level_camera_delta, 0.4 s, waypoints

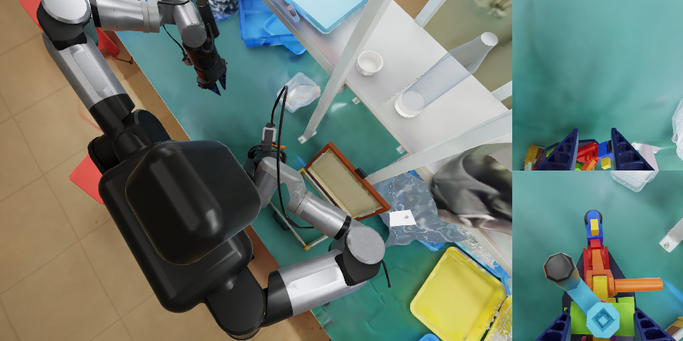R 45 834 273, 7 78 63, 100 -1 -9, 47. L -134 805 495, 14 99 -10, 58 0 82, 28. Camera 1044, 0 97 23, 100 0 0

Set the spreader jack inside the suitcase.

R597506370500493501455 L500500500500500500501
